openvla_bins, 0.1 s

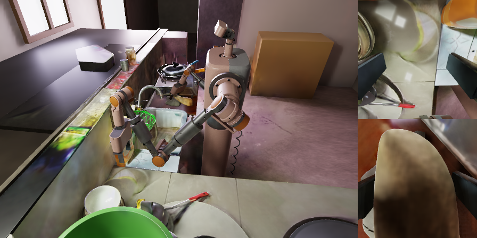R -41 -193 1884, -36 58 74, 68 -38 63, 77. L -254 167 1025, -1 83 56, 16 -55 82, 78. Camera 1059, 0 -83 -56

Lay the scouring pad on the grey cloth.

127 127 126 128 128 128 255 128 128 128 128 128 128 255
